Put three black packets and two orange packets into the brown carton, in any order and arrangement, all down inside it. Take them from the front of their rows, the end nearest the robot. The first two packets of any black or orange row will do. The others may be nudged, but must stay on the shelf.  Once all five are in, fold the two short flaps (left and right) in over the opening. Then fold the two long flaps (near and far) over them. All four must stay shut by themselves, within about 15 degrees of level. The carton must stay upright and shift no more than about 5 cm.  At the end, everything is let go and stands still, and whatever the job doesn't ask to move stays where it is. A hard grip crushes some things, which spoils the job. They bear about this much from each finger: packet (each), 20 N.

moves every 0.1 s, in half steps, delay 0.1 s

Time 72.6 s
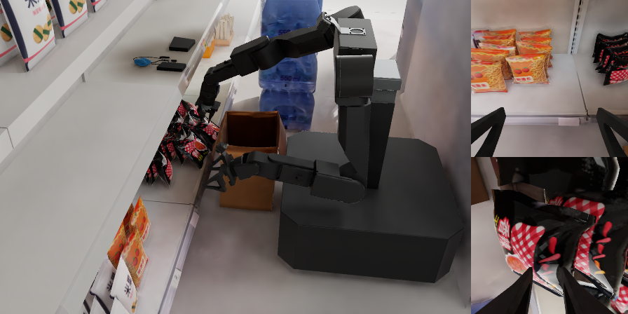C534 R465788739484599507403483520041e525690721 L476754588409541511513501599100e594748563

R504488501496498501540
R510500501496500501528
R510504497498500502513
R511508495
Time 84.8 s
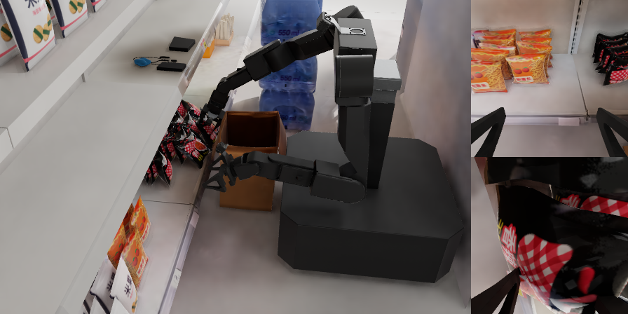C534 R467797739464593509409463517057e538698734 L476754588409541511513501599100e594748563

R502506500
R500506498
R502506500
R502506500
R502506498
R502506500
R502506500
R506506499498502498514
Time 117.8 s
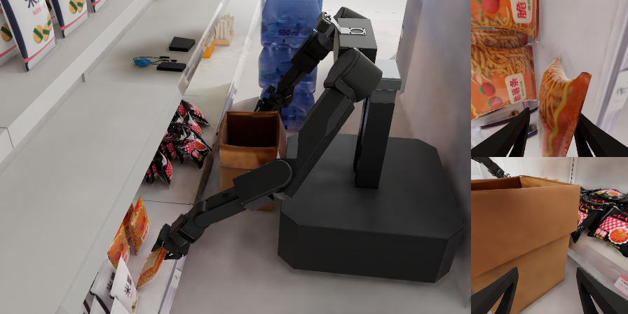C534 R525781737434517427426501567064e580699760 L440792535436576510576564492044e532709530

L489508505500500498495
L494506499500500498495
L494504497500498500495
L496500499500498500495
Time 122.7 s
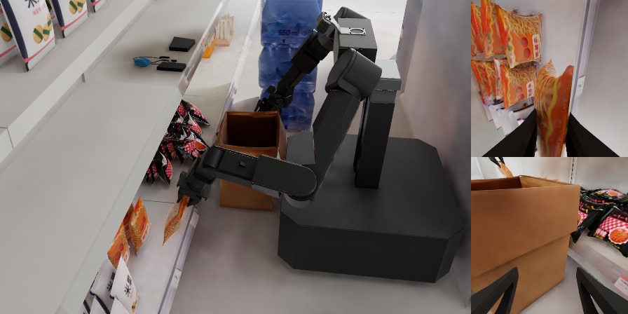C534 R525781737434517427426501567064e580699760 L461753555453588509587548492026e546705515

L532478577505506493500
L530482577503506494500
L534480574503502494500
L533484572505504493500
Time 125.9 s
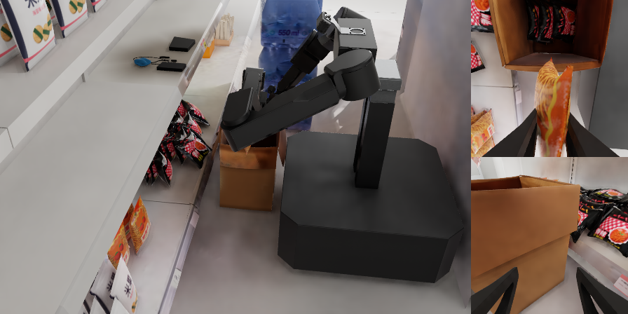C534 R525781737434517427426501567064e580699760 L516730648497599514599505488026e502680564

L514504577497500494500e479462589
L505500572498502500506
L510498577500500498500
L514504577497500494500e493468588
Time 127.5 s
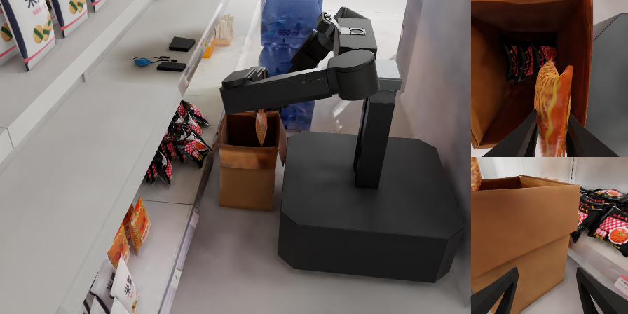C534 R525781737434517427426501567064e580699760 L526749682509599515599493487026e501677603

L499576506
L497576508
L493576511
L495574511e524556517
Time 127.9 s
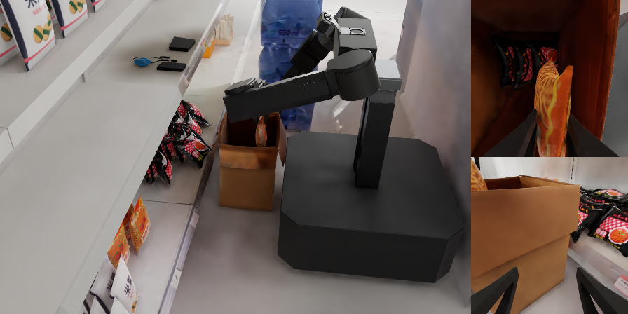C534 R525781737434517427426501567064e580699760 L526763682510598515599492487026e504686604

L495576509e526562513
L499574510
L489564511
L489540511
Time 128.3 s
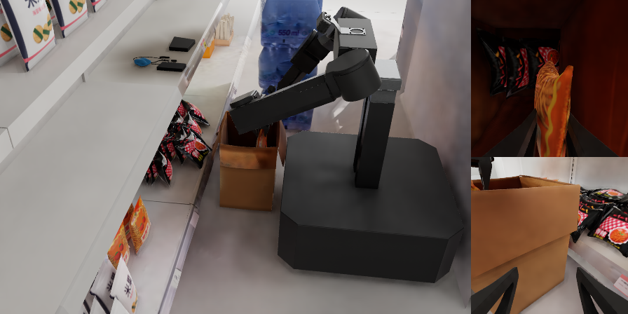C534 R525781737434517427426501567064e580699760 L527775682510598514599492487026e508694605

L493536509
L495536511e520530514
L497538508e522534513
L502532512
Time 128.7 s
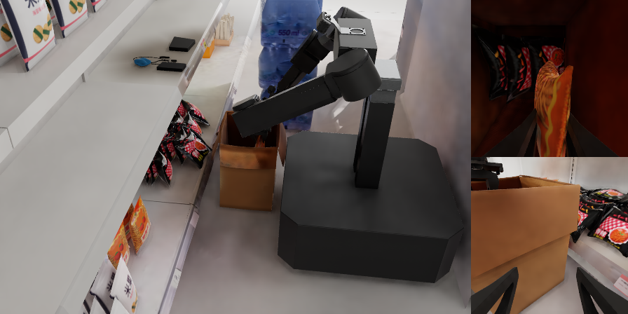C534 R525781737434517427426501567064e580699760 L526782681509599514599493487026e510698606

L494520513
L490516513
L498518512
L499520510
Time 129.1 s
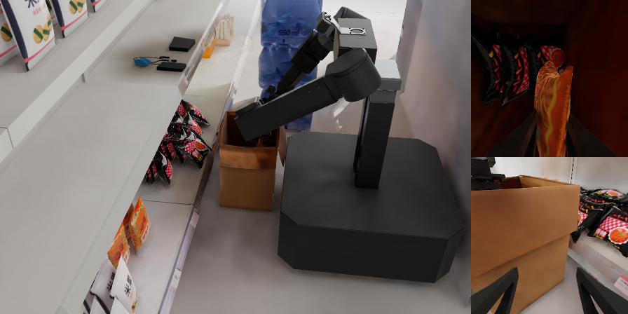C534 R525781737434517427426501567064e580699760 L526786682509599514599492488026e512702606

L499520510e516520512
L497516510e515520510
L500508512
L493502511
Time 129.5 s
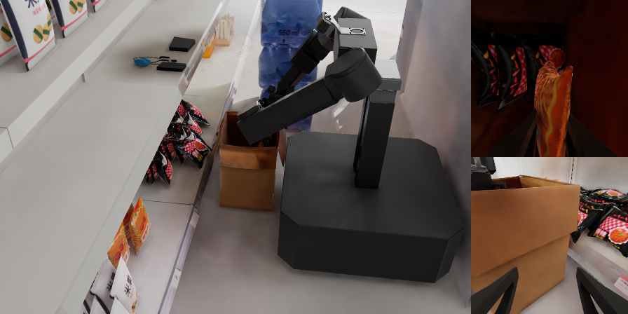C534 R525781737434517427426501567064e580699760 L527789681510599514599492487026e513704606

L492498513
L491498511
L491498511
L494498513
L495498511
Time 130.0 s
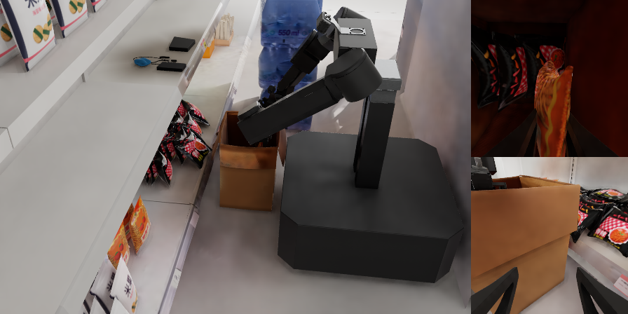C534 R525781737434517427426501567064e580699760 L526789682509599513599493488026e514705607

L497498508
hold
hold
hold
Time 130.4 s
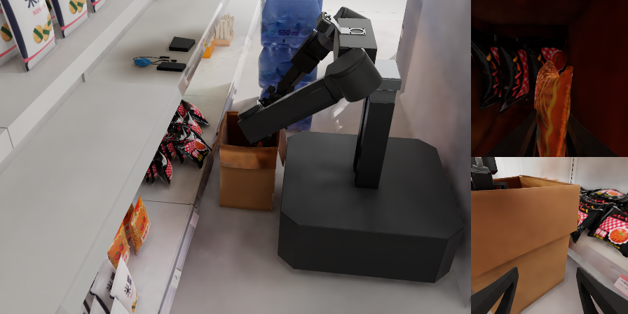C534 R525781737434517427426501567064e580699760 L526789683508599513599493487026e514705608

L500506500
L500512500
L500512500
L504516498
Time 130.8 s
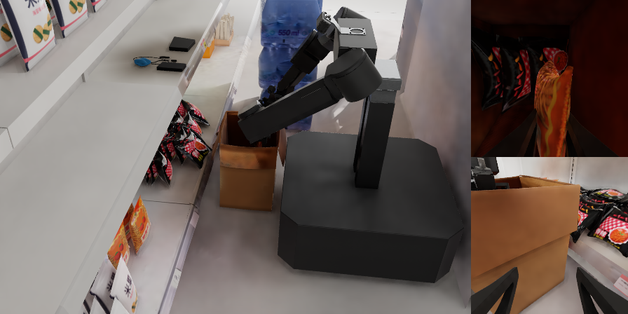C534 R525781737434517427426501567064e580699760 L525790683507599514599494488026e514705608

L508520499
L508520497
L508520497e514522498
L506520497e514522496
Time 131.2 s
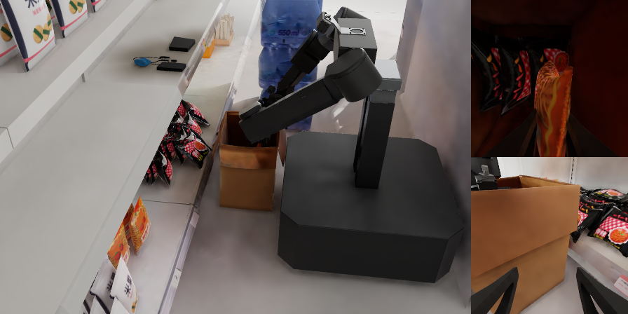C534 R525781737434517427426501567064e580699760 L524792683506599513599496486026e515706609

L510518499499496494500
L504516498
L500500500
L500500500
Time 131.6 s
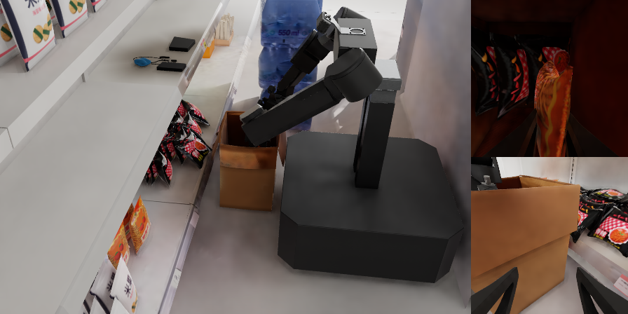C534 R525781737434517427426501567064e580699760 L525795683508599513599494487026e517708609

hold
hold
hold
L500500500500500500540
L498500498500500500540
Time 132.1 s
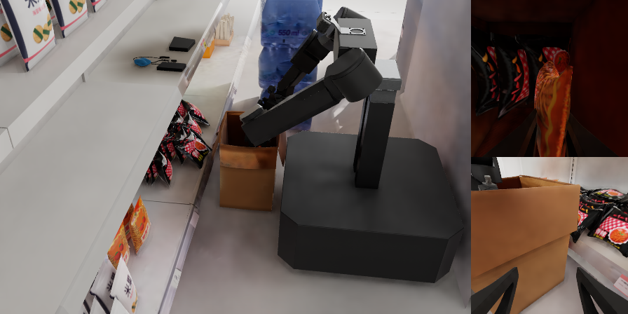C534 R525781737434517427426501567064e580699760 L525794683508599513599494487038e517708609

L498498498500500500537
L498498500500500500518
L496484501500500500507
L494468501
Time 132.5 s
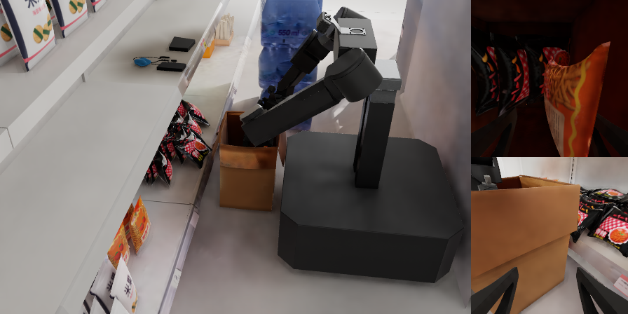C534 R525781737434517427426501567064e580699760 L525794683508599512599493487075e516707609

L490438501
L490414503e477482465
L492394497e472478455
L491388493
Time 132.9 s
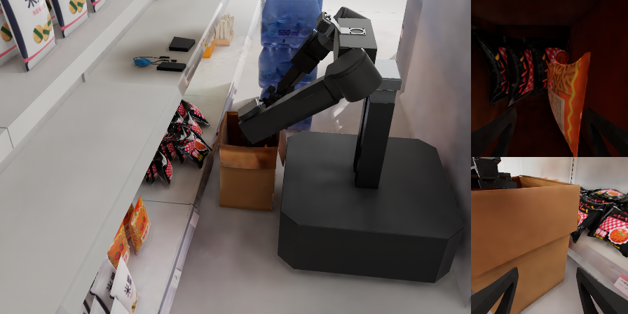C534 R525781737434517427426501567064e580699760 L523783684508599511599493488075e513704607

L493378495
L492374499504504501500
L486394482504504503500
L476414467505502505500
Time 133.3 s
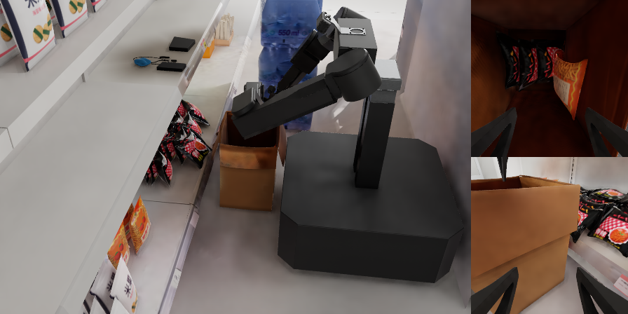C534 R525781737434517427426501567064e580699760 L522758685507599512599494487075e507695600

L460454441501500508500e464440442
L451480432501500510500e468440438
L450494426498502514500
L458502427499500510500
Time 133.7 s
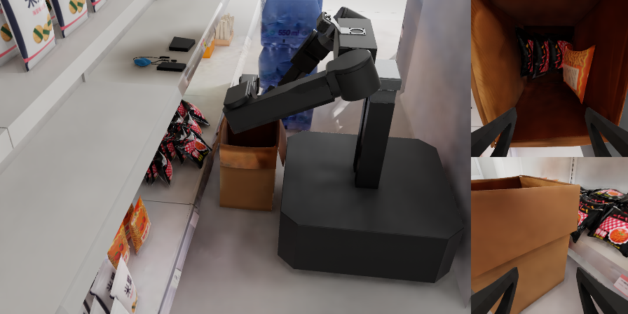C534 R525781737434517427426501567064e580699760 L514751676502599514599499489075e502687593

L461504428499500510500
L456500427497500510500e488462439
L467496448499500508500e489460461
L467496448497502508500
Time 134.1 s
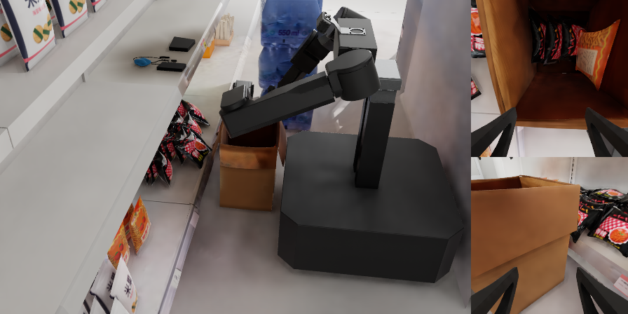C534 R525781737434517427426501567064e580699760 L504752664495599514599507490075e500683582

L470500441499502508500
L458504423499498510500
L466502440499498506500
L469500446497500506500
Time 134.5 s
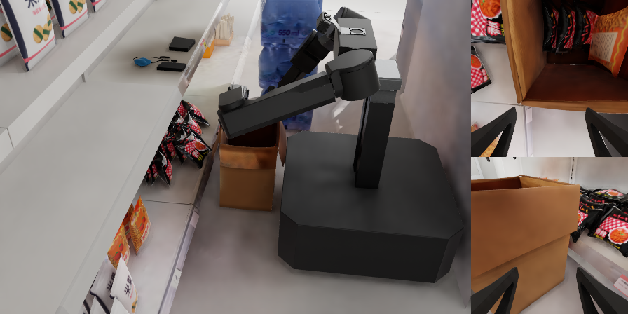C534 R525781737434517427426501567064e580699760 L498752656491599514599511490075e500679575

L467498446499502510500
L452500427500498512500
L466500436497496506500
L471500443497498506500
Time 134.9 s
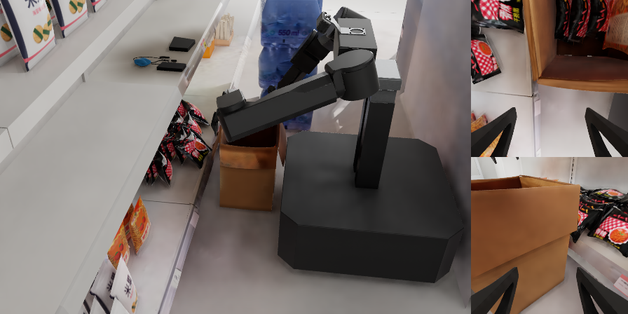C534 R525781737434517427426501567064e580699760 L490753645485598514598517492075e500677566

L467498444499502510500
L452500425500498512500
L466500438497496506500
L469500444497498506500
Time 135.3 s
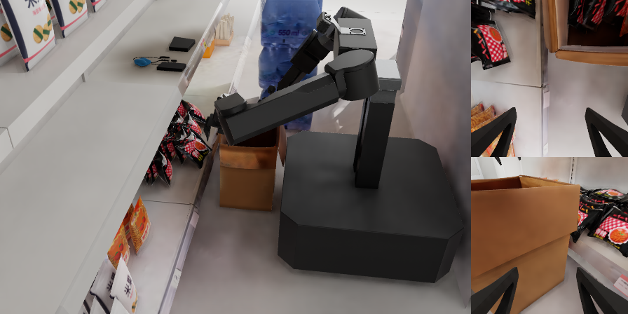C534 R525781737434517427426501567064e580699760 L484753637480597514597522491075e501675559

L462500442499500508500e514496454
L450500422497496510500e519496441
L460502439499492506500
L464508442499494506500
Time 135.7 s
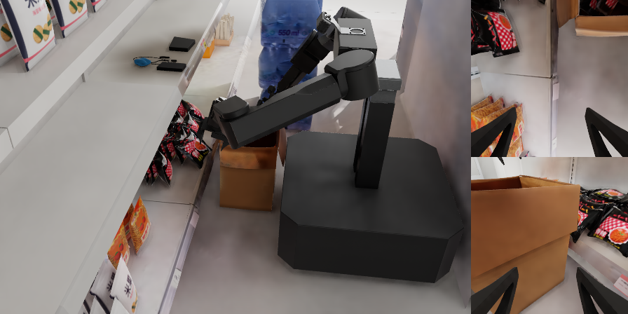C534 R525781737434517427426501567064e580699760 L477752627474596514596527490075e503673551

L460508441501498508500
L449508416497494510500
L456506427495490507500
L464504436497494506500
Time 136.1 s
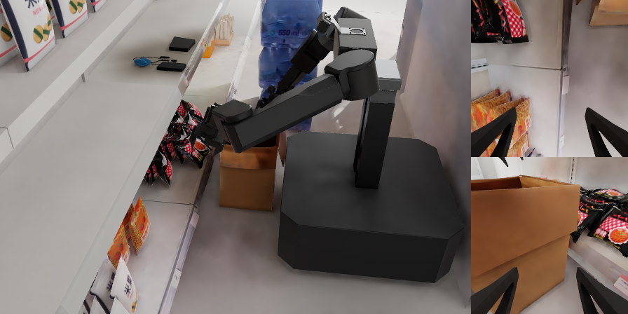C534 R525781737434517427426501567064e580699760 L470753619469594515594533491075e505672546

L458500439499498508500
L445502414497494510500
L454502425495490509500e518496463
L459502431495492509500e516500468
